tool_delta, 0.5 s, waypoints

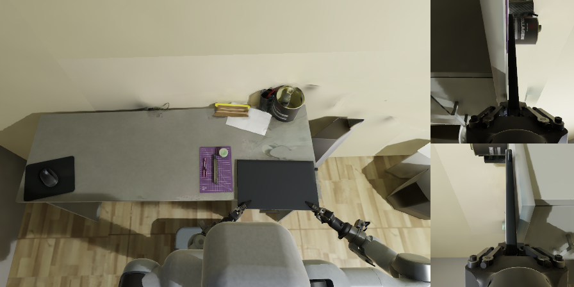R 395 1228 259, -79 1 61, 1 100 -1, 15. L 144 1231 265, 75 0 66, 0 -100 1, 14. Camera 1242, 0 91 41, 100 1 0

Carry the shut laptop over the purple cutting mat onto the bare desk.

R505505496501502501485 L495497503500499501486
